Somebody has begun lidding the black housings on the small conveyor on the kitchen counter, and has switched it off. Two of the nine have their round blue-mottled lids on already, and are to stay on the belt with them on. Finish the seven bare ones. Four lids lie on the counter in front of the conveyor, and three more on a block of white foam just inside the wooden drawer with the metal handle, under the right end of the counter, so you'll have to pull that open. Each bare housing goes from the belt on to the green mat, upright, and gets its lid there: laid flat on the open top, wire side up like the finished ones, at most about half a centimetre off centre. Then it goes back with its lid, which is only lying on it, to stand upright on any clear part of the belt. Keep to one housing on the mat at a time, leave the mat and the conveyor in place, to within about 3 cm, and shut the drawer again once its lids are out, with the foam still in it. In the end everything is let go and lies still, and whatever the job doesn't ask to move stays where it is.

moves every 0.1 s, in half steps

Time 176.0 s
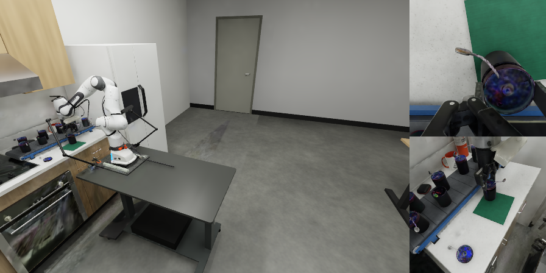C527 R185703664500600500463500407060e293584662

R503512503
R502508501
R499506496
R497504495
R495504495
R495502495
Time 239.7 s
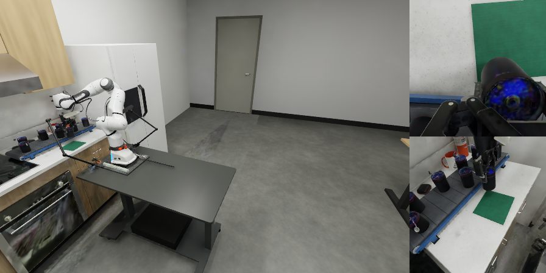C527 R183692663503600494473495404062e297596679

R450396394498448506490
R445428405500448506490
R441454416500450506490
R426506435503454505490
R408552451504458507490
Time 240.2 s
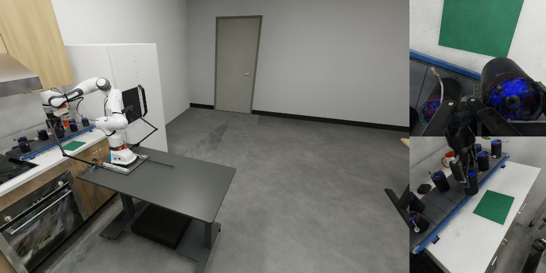C527 R170684645497600497501497400062e287596676

R393580467503468505490
R387590474499476502490
R386558476499484498490
R387528474497490495490
R391500473498494493490
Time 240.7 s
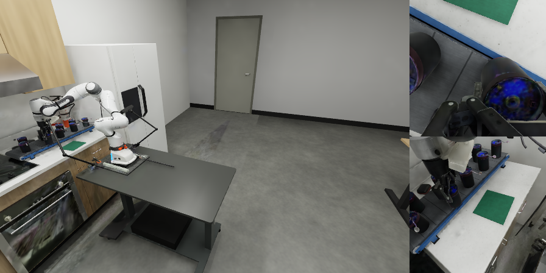C527 R150697638496600500512500401062e266604672

R401484476501494490490
R426484484501496488490
R446492494501496490490
R470502504498496491490
R486506513496496493490
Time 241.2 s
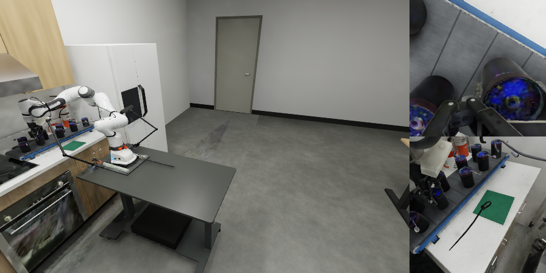C527 R138697633498600502512502401062e254610666

R498508516496496493490
R502506515497494495490e493528519
R505506514498494493490e495524517
R507506512498494493490
R507506512495496495490
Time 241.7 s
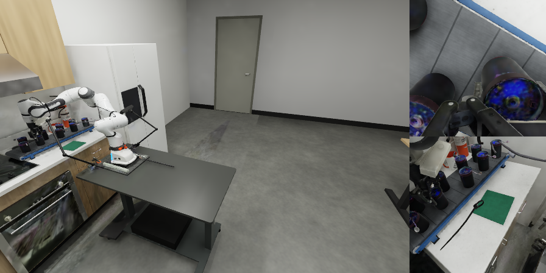C527 R137698633499600502512502401062e252613666

R507506512497496495490
R507506512497496495490
R507506512497496495490
R507506512497496495490
R509506513
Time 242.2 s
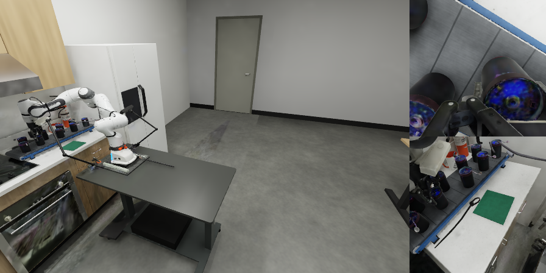C527 R137698633500600501513501401062e252614667

R509506513
R510504511
R508504510
R508504510
R508504510
R508504510
R508504510
R508504510
R508504510
R508504510
R508504510
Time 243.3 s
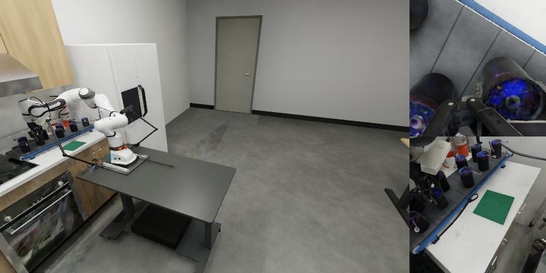C527 R137698634500600499514499401062e252615668

R508504510502500499521
R508504510502500499521
R508504508502500499521
R506500502501500498515
R516488494500500500506
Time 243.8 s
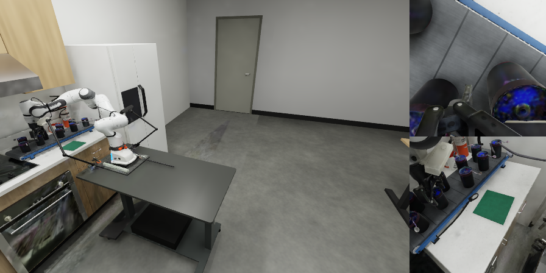C527 R138701636502600500513500401083e252616669

R527478491
R549470494501500504500e551464526
R567464497501500511500e575450538
R574456501501502521500
R572452500501502529500
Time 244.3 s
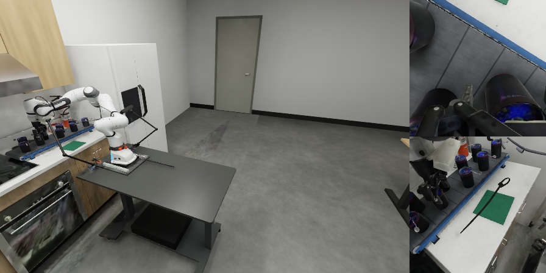C527 R144697637497600497515498401083e259613674

R558452493503504528500
R546454483508504525500
R522458464511508528500
R504458447512510532500
R486460420509512537500
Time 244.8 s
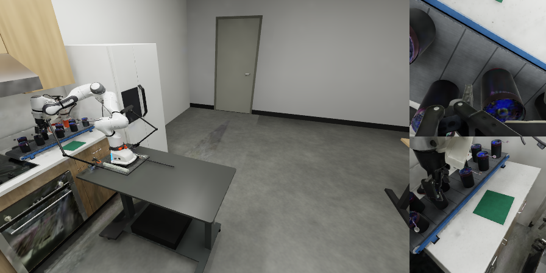C527 R147689634479598499513502401083e271606678

R475460398506514541500
R466462377498516539500
R460464363493516535500
R456472370493516527500
R452482386494516521500
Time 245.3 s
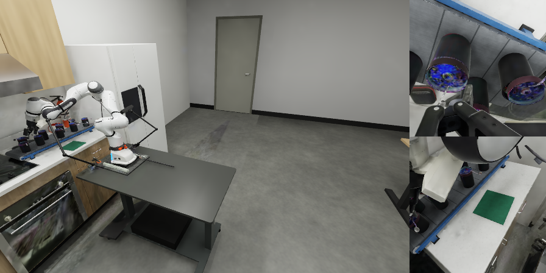C527 R140682612459591498505500400083e269602672

R454496417498514514500
R451504444501512511500
R463502467502508509500
R474496483500506506500
R484490490500504506500
